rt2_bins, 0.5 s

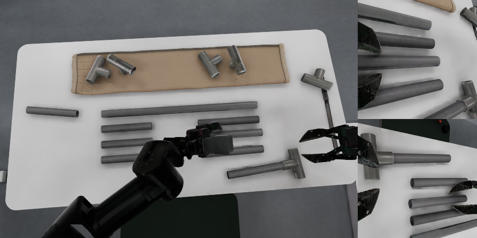R 390 -381 83, -3 54 -84, 100 6 0, 38. L 442 -128 19, 24 -62 -75, -97 -8 -24, 38. Camera 318 39 842, 22 -3 -97, -2 -100 3

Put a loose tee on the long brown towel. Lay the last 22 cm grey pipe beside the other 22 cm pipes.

0 128 128 128 128 128 128 151 123 133 153 128 129 128 146
